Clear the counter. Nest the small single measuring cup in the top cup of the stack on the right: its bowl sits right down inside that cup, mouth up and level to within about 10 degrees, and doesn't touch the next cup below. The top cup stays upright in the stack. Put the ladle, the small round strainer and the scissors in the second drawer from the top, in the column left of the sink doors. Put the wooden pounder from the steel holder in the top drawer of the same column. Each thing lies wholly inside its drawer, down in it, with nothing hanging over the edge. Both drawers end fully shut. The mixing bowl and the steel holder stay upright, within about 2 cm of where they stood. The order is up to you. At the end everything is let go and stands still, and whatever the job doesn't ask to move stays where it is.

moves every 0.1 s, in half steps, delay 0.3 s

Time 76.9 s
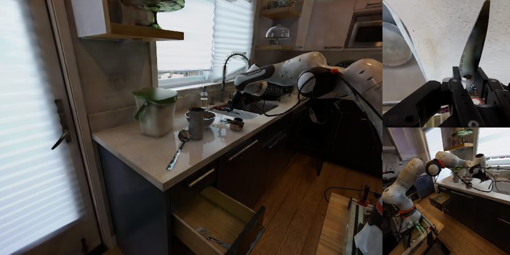C521 R567586552468586540422500437024e621518413

R507482482
R506490486
R502500492
R500506498
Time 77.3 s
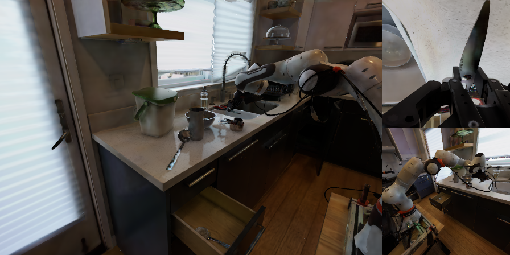C521 R568584550468586539422500437024e622515412

R500508502
R498506506
R498502508
R498500508
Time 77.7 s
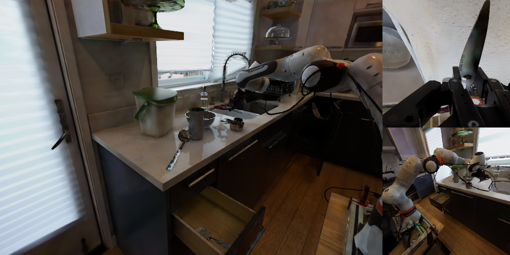C521 R569583548468587538422499437024e622513410

R498500508
R498500508
R498500508
R498500508
R498500508
R498500508
R498500508
R498502508
R498502506
R498502504
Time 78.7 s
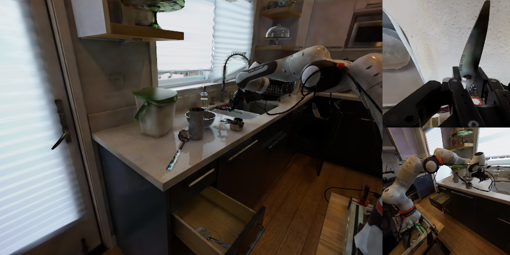C521 R569584548468587538422499437024e622513410

hold
hold
hold
hold
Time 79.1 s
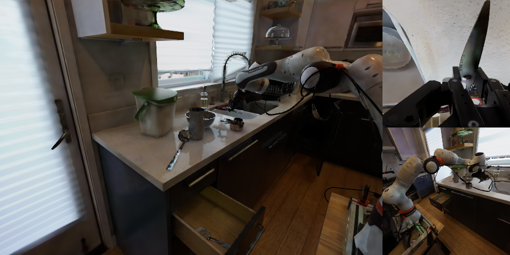C521 R569584549468587538422499437024e622514411

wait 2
R501490476498502496490
R505480452498500494490
R509462406496500490490
R518446361492500486490
R525436321489500482490
R532432293491502482490
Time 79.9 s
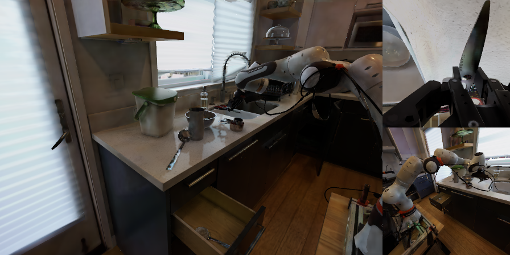C521 R568583548468587539423500437024e622511409

R536442275493502482490
R539454263495500482490
R539470257498498484490
R537480257500496486490
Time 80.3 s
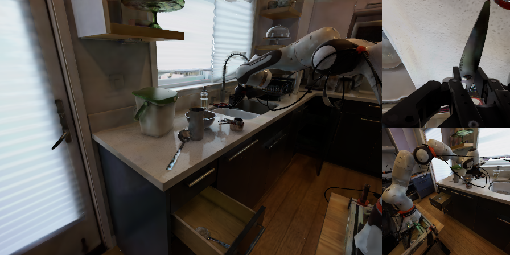C521 R566574532472588537423502436024e622495398

R533492259500494486490
R531500261500494486490
R531512265498492488490
R531520269498492488490
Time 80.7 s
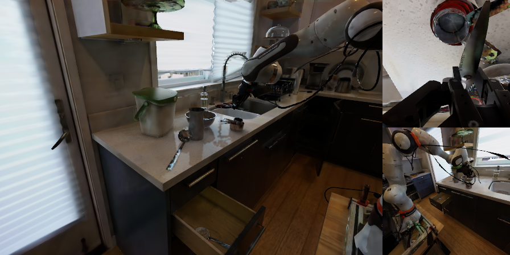C521 R566568501476590536425506434024e627477375

R538532275498490490490
R542540281496490490490
R546554287494492490490
R546564295494492490490
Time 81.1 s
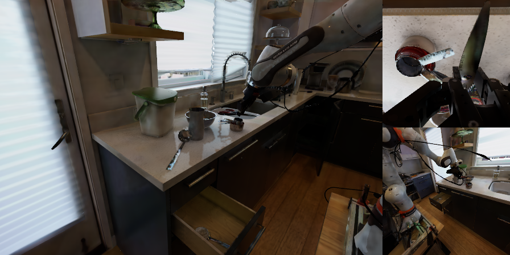C521 R566570475478592533428507431024e632469358

R542580305492492490490
R537592315490492490490
R527610329488494492490
R516622343486494494490
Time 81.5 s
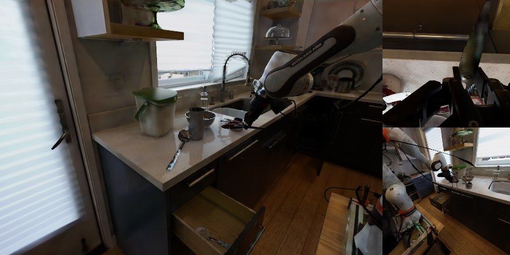C521 R568578448479594527431506428024e639466344

R498636364484496494490
R483646380482496495490
R461656403482496495490
R444664418482496495490
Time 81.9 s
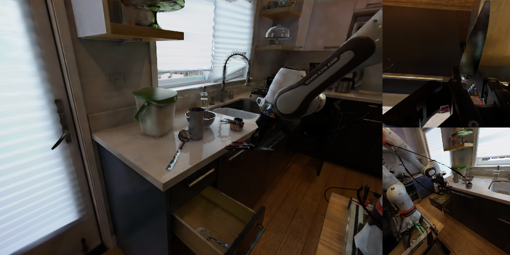C521 R569594425482596520434503425024e640466339

R426666436484496492490
R408666449484496490490
R395666467488496492490
R387666483492496494490
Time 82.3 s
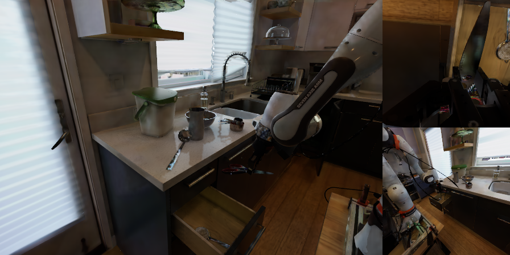C521 R564614411483598512436498423024e629469350

R396670505502500498490
R403674521510504504490
R419672532516508508490
R429670538520510511490
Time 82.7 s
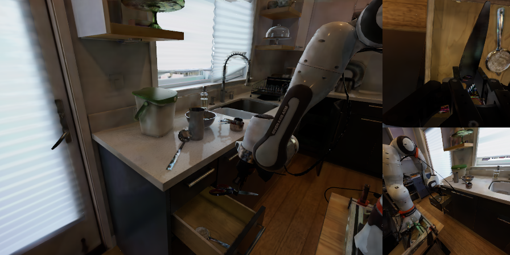C521 R549636405485599506437495422024e608480367

R449646535518510511490
R463624529516508512490
R477598519510506508490
R486578510506504504490
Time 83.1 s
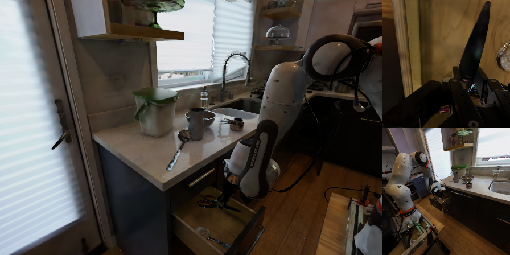C521 R537659410481597514434498425024e587500375

R492548502
R496526498
R500512492
R504504490
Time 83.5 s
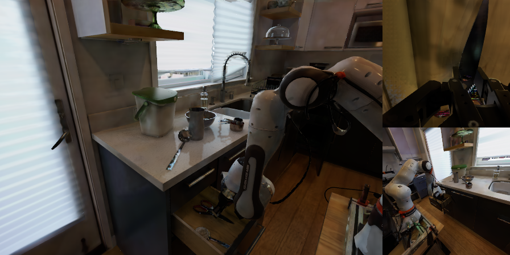C521 R533674414477595521432500426024e578517378

R506502488
R508502488
R508502488
R510502488
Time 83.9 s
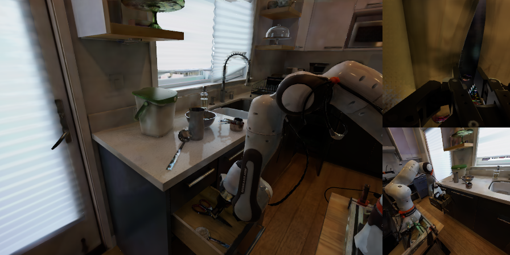C521 R532676415477595522432500427024e577520378

R510500490
R510500492
R508500496
R506498498
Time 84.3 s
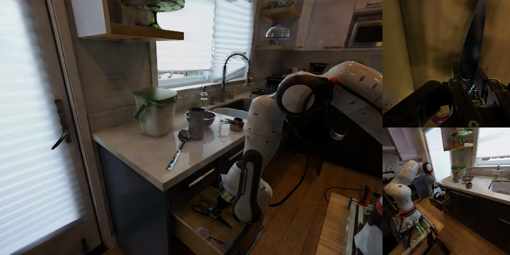C521 R532677414477595522432500427024e577520378

R504498498
R504498500
R504498500
R504498500
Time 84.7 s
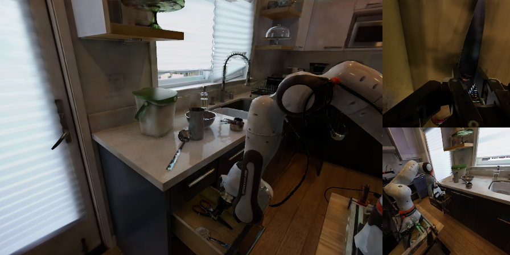C521 R533677413478595521432500427024e576520377

R504498500
R504498500
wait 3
R498496500
R496498500
R496498500
